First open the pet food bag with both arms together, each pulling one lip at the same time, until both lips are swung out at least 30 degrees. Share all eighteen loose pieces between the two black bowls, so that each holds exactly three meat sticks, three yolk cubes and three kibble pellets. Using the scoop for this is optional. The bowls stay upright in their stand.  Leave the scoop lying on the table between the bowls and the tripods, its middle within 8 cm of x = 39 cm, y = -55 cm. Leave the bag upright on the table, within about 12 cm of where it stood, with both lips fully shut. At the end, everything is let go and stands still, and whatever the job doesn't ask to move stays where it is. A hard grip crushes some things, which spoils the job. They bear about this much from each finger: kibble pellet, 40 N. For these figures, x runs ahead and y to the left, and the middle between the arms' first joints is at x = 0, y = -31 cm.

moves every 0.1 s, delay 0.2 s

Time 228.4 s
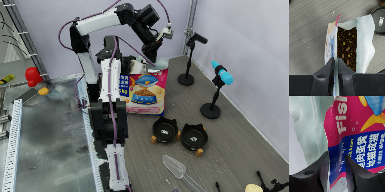C546 R477640431536566566492573432028 L514636439561578486486493401003

R500504500499500500495
R500504500499500500495
R500504500498500500495
R500504500498500500495
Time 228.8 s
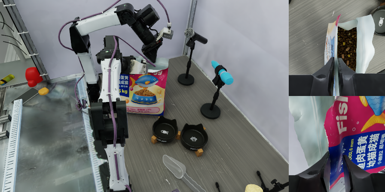C546 R477640431536565567492573432022 L514636439561578486487493401004

R499504500499500500495
R499502494499500500508 L499500505496500501500
R498499489500500500500 L500500510493500501500
R497498476502501499500 L502500518486501501500
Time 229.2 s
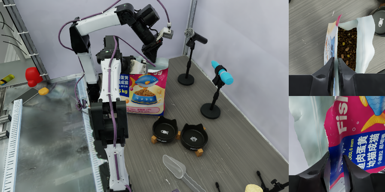C546 R477640431536565567492573432022 L514636439561578486488492401004

R497496464503501499500 L503500524481502501500
R497498461 L503502523480503501500
R497500464501501498500 L503503519482505501508
R497504472501502498500 L502504515484506501500
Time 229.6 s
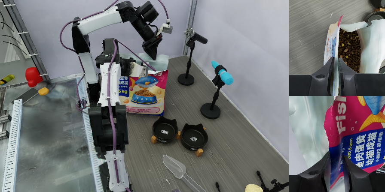C546 R477638425535563570492576436021 L514635445562575478492478403005

R496505475502502498500 L502504514486506501500
R494506470503502498500 L503506519483505501500
R493503465506502499500 L504509524479505501500
R494501466508502499500 L504510524479505500500
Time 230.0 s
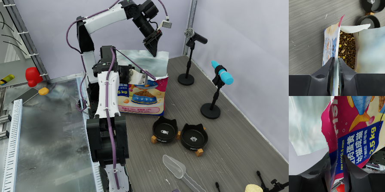C546 R476640416536563569493576435020 L515636452562571466494462408005

R496497471509502500500 L504510522480505499500
R498493484509503500500 L504508513487505498500
R498493493508503500500 L503506507492505498500
R498495496506503500500 L503506507496505497514
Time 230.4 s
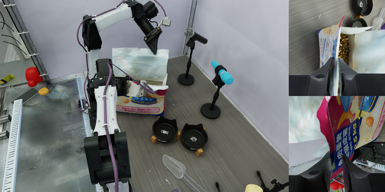C546 R474644404536561571495577436020 L516639460562563453497442419006

R498499495506503500500 L503508510499505497511
R497503488506503500514 L505513518500505496518
R497505484506503500506 L505514523500505495509
R498502487506502501500 L505510520501505493507
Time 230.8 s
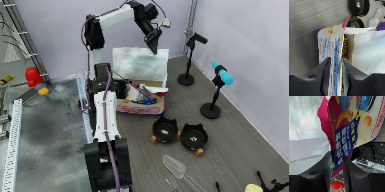C546 R474645401536559572495579438022 L516641463561561450498438422018

R498499490506502501504 L505508517501505493507
R498499492506503501505 L505505513502506492506
R498501493506503500500 L506505512502506491505
R498500493506503500500 L506505512501506491500
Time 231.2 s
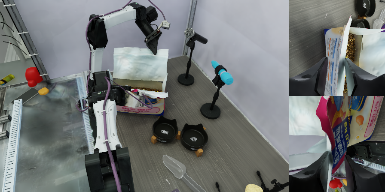C546 R473647396536557573495580440031 L516646470561562451500437422029

R499499495505502501500 L507504510501506492500
R499498497505502501500 L507505509501506492500
R499498497505502501500 L507505508501505492500
R498499497505502501500 L507504508502505492500
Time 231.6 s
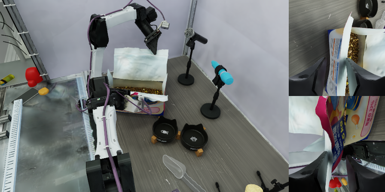C546 R473649393537556574495581441033 L517648473562561451500438422031

R498499496504502500500 L506504508502505492500
R499498498504502500500 L505504506501505492500
R499496500504502501500 L505504504500505493500
R500496501504503501500 L505503502500505493500
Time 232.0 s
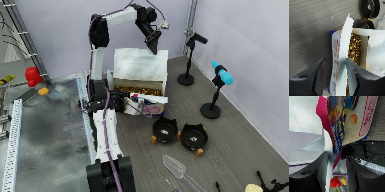C546 R473651392537555575496582442033 L517649475563561452499439421031

R500495501503503501500 L505502501500506494500
R500495501503502501500 L505502501500506494500
R500495501503502501500 L504501500500506494500
R500496501503502500500 L504500501500505495500
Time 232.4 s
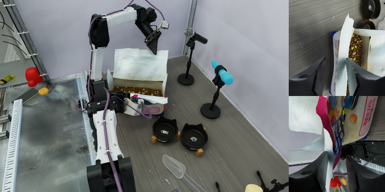C546 R473651392537555575495582443033 L517650476563560452498439421031

R500496501 L502498500501503495500
R500498501 L501497500501502497500
L501497500
L500497500
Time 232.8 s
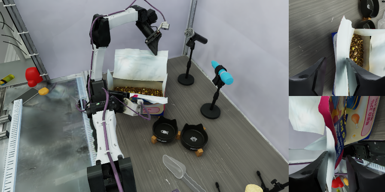C546 R472650392538553576494583445033 L518651476564558449493438422031

L500498500
L500498500
L500498500
L500498500
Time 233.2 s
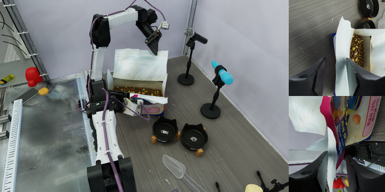C546 R473649392538552576494584446033 L518651476564557448491439421031

hold
hold
hold
hold
R499501496499500500511 L498497503500500500512
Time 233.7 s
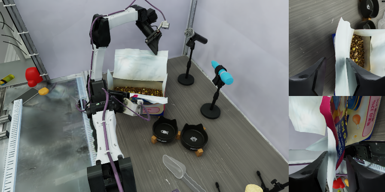C546 R473649392538552576494584445033 L519650476564557449491439421031

R499502493499500500511 L497494507500500500512
R498500487499500500509 L491482513504500500509
R498497481 L486475517508501499500
R500497483 L485480512507502500500
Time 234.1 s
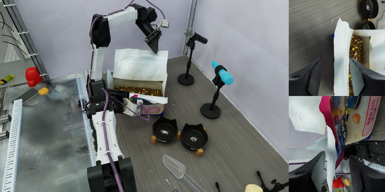C546 R472649391538552576494584446043 L519648477565557449491440421043

R500496478 L479480501513504500500
R501497474497501499500 L475483493518505501500
R507495466494501496500 L473481487523505500500
R515492460492501494500 L471473484528505497500
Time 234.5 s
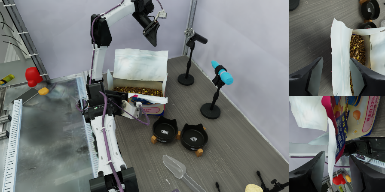C546 R471646387537551578494585447043 L516639481567558453488447416043

R518494466491501493500 L477475484525504496500
R524495475489501491506 L478484476521504498500
R531493483487500488506 L480496472517503500500
R537491487486499486500 L481503469516503502500
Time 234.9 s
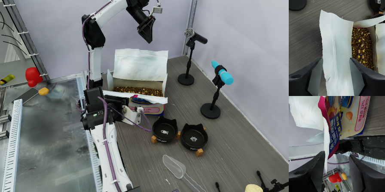C546 R473644377538553576496583444044 L509630476569563464483466407043

R537490487485497486500 L483502466516503500500
R531491487484494487500 L485500465517502498500
R528492488484493487500 L486503465515500498500
R519493491487492490500 L492505477512498499500
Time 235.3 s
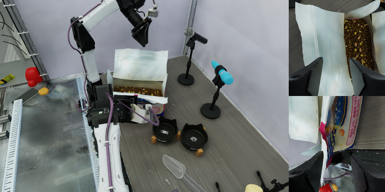C546 R485643374548555569502577436049 L502628464566568468476478405043

R520494489487492490508 L494510481511496499506
R523492487486492490508 L495516481511496500506
R529488484486493489506 L493522473512497501505
R523487487489494491500 L496515480510496499500
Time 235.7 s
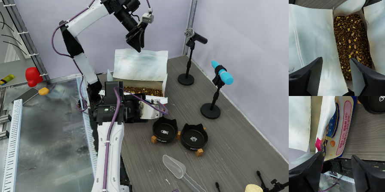C546 R494642371552558563511569428054 L497628452566569471471488405046

R521489486488492491500 L497517485509494499520
R522489483487492491500 L499524488507492501520
R528486480487492490500 L498533483506492503514
R522486483490493492500 L500527486505493502500
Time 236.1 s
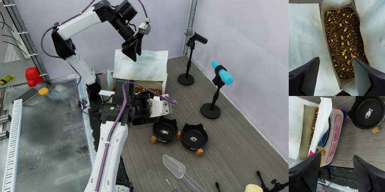C546 R503640366557559557518559422056 L493634441564573474468494405061

R517487485489491492511 L502526489505492501518
R514487485487491493511 L503527489505492500518
R517485484486491492508 L500535483504493501513
R515487487488493494500 L502529488504493500500
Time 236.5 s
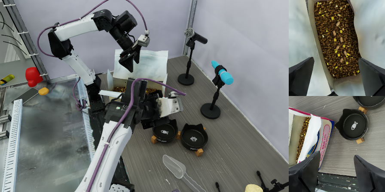C546 R511638361561560552523549416063 L489642434559577476468495405079

R518489483486492493507 L506515498503492497500
R522488478483491492507 L511504505503492495500
R520486480485492492505 L511501506503493495500
R523484477484491491507 L509502505503495496500
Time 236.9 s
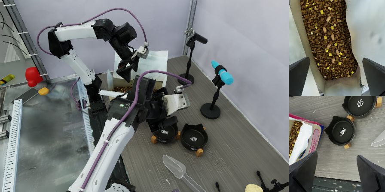C546 R518636356564561546528537412071 L487650428556580478469495405086

R521485477484490492507 L507503505503496497500
R523485477484491492505 L507503504503497497500
R521485479486492493507 L506503503502497497500
R515487485488491494507 L504501502501498498500
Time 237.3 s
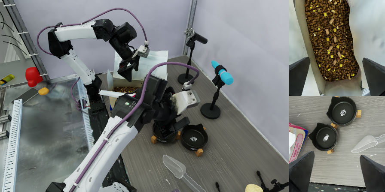C546 R526633348568562539533521408080 L488650429558579480472496404086

R511488489490491496505 L502499501
R509488491493492496500 L501499501
R508488493495493497500
R506489495496494497500
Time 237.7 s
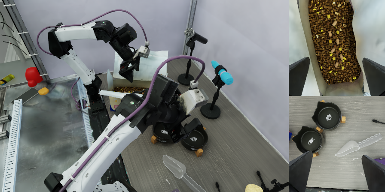C546 R532631342571562533537508407086 L489651430560578483474498403086

R506488497497494497500
R506488497497495497500
R507488497497495497500
R506488498498496498500
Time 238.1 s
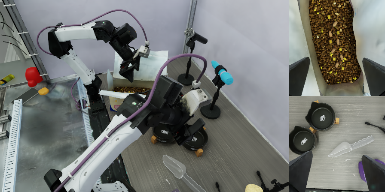C546 R534631340571562532539502408086 L490651430560578483474499403086

R504488500499496498500
R502489502501496499500
R500490503501496499500
R500490503502497499500
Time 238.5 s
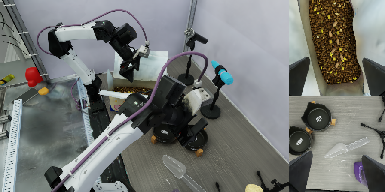C546 R536630338572562530540499408086 L490651430560578483474499403086

R500490503502497499500
R500492502
R500495502
hold
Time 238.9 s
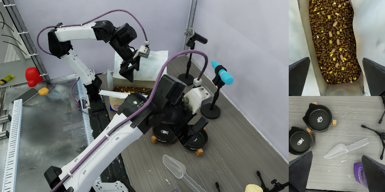C546 R536628339572561532541499409086 L490651430560578483474499403086

hold
hold
hold
hold
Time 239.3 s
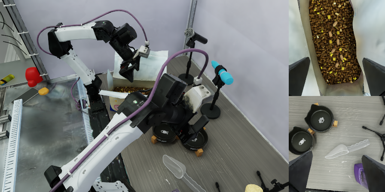C546 R536628339571561534543500410086 L490651430560578483474499403086

hold
R503507497494495501500 L493507500501495506488
R506515494487489503500 L486515501501490513488
R509521492482485504500 L481521502501485519478
R509525492479481505500 L479525502501482522486
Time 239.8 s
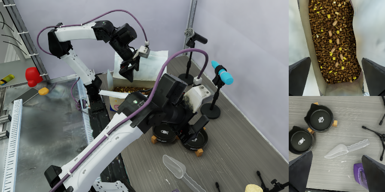C546 R536628339571562534544498410086 L489651430559579483475498403079

R507525493479479505494 L478524503501480523478
R506524493479477505494 L477522503501480522486
R505524493479477505493 L477521503502479522478
R505524493478477505500 L476521502502479522486
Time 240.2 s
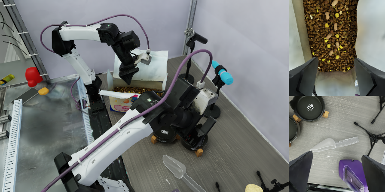C546 R540635336563572530557484419083 L483659430543590491489495401054

R505524493478477505500 L476522502502479523478
R505523492478478505500 L476522502502480523486
R505522491479479505500 L478531502503483520484
R504522491479479505500 L479540503503485518492
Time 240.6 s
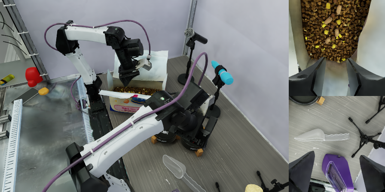C546 R542642334553581526572472437079 L477665430524597497508495400029

R502516492484484504500 L483535503503489513495
R502517491483484504494 L492521502502492507500
R502518490482484505494 L501507500501495501500
R503522489479482506493 L503503501501497500500
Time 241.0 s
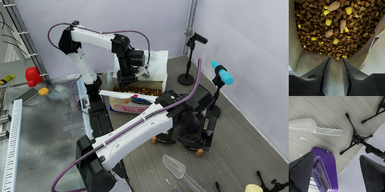C546 R544647332546587520583466457078 L470674430507600501520500402018

R504524487477481506500 L501503501
R504528485480479508500 L500503502
R504531484483476510500 L499503501
R502536483485475513500 L499503502
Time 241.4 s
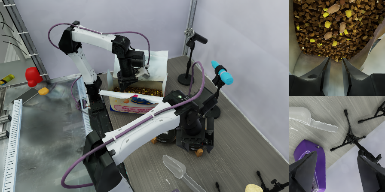C546 R546652331540591513590464477071 L471675430508600501521499402018

R500540484486474515500 L499503502
R497541488488472517500 L499502502
R494540490489471517500
R492539491490471518500
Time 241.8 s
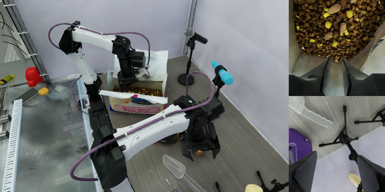C546 R550659326532595508595468501071 L471676430507600502523500403018

R490539491490471519500
R489538491490472519500
R488538490490472519500
R486537490490472520500
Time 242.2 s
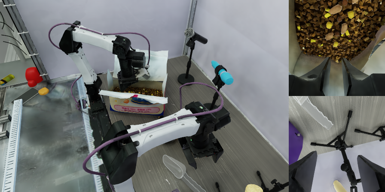C546 R553667324520598505594480528071 L471676430506600502523501403018

R485536489490472520500
R484536489490473521500
R484535488490473520500
R483533488491479517500
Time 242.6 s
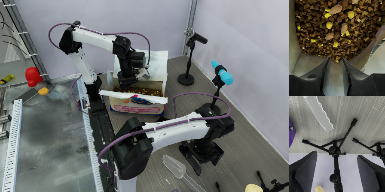C546 R554675323507600499586494551071 L471676430506600502523501403018

R482530489493484514500
R482527489494490512500
R484524490495493509500
R486522491495495508500
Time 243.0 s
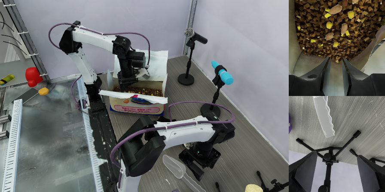C546 R554682322498600495574505567071 L471676430506600502523501403018

R486521491495496508500
R487520492495497508500
R486521491495497508500
R485519491495497507500
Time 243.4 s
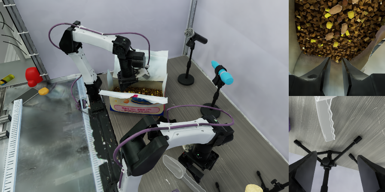C546 R554685321496600493571508570071 L471676430506600502523501403018

R484516491496498507500
R485513491496499507500
R485511491496499507500
R484511491496499507500
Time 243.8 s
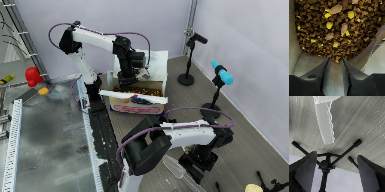C546 R554688321495600493569509572071 L471676430506600502523501403018

R484511492496500507500
R484510492496500507500
R486509492497500506500
R489505494497500505500
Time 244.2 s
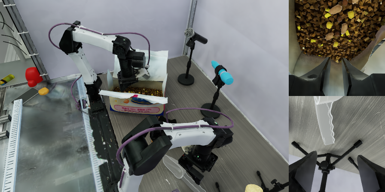C546 R554689321494599492569510572071 L471676430506600502523501403018

R492502496498500503500
R495500498
R496500499
R498500499
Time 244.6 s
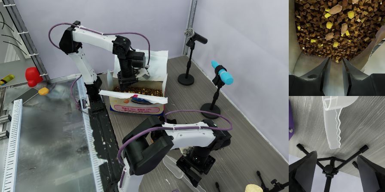C546 R551691319491599490568514572071 L471676430506600502523501403018

hold
hold
hold
hold
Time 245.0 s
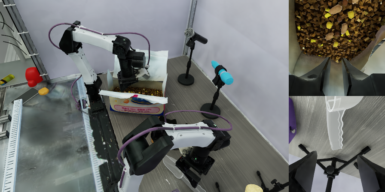C546 R550691319489599489568515571071 L471676430506600502523501403018

R497512496 L502512501
R495525493 L503523501
R495534493 L502526501
R503534497502500496500 L506522500
R510528501503499494500 L509513499499500497500
R512526503503499494500 L510509499499500497500
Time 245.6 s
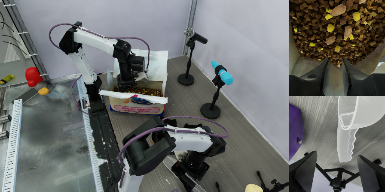C546 R545698316485598487568520570071 L469681431503600503523502403018

R511521503502499495500 L508506499
R511516504502499495500 L506506500
R510510504502499496490 L505505500
R509507504502499496490 L504504500
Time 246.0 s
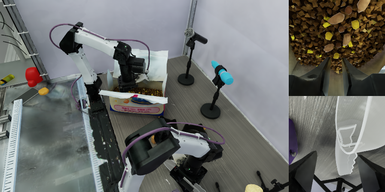C546 R545705315486598488568518571071 L470684431505600503523501403018

R508505503501499497484 L504503500
R506504502501499498491 L504503500
R506503502501499498484 L503503500499500499483
R506503502501499498489 L503502500500500499483
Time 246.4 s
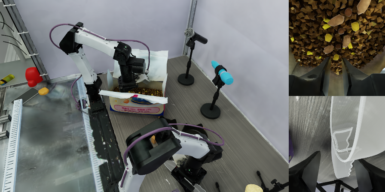C546 R546707316488599488569517571056 L470684431505600503523501403018

R506503502501499498482 L502502500500500499490
R505503502501499498489 L502501500500500499494
R503502501501499499480 L502496499500500499494
R501501501500500499487 L502490500500500499494
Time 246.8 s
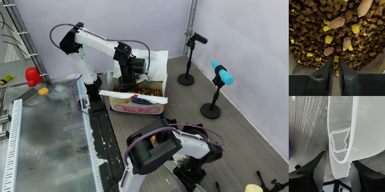C546 R547707316489599489568516571036 L471685431505600502524501403007

R500500500500500500471 L502476500
R500500500500500500473 L502464499
R500500500500500500473 L502464499
R500500500500500500473 L497476500
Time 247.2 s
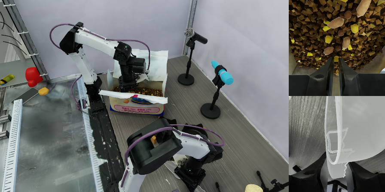C546 R548708316490599489568515572028 L472683431507600502524500403007

L491489502501500503494
R500494500 L491493502501500503494
R500488500 L494493501
R500482500 L496493501
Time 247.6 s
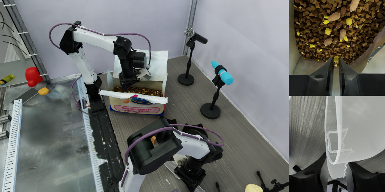C546 R548708316490599489568515572028 L473677430508600502524500403007

R500476500 L497493500
R501473501 L498493500
R505470502 L500494500
R506471503501500497490 L500496500
